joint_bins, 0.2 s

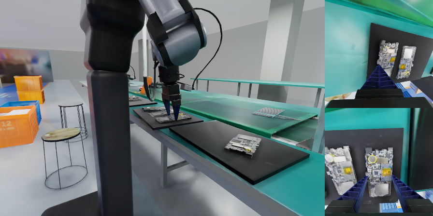R joints -17 -37 54 -126 -20 96 -15, 195 -139 28, 17 -3 -99, -14 -99 0, 71. L joints 2 58 18 -57 79 79 122, 214 560 50, 19 -26 -95, 14 -95 29, 0. Camera -213 -724 232, 50 83 -23, 86 -52 0

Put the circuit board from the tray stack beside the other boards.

122 125 134 128 124 126 135 75 112 132 124 161 128 130 148 0
